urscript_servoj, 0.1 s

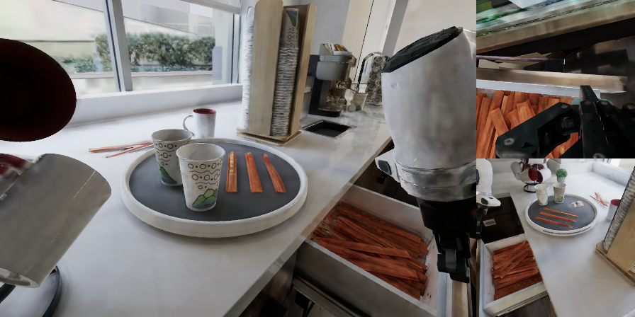R joints 9 -12 8 -159 0 121 28, 239 66 212, -43 -15 -89, 15 96 -24, 0. Camera 432 448 498, 41 -82 -40, -89 -46 4
servoj([0.1486, -0.2150, 0.1432, -2.7779, 0.0019, 2.1044, 0.4835])
rq_move(255)

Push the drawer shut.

servoj([0.1623, -0.2084, 0.1476, -2.8318, 0.0504, 2.1273, 0.4942])
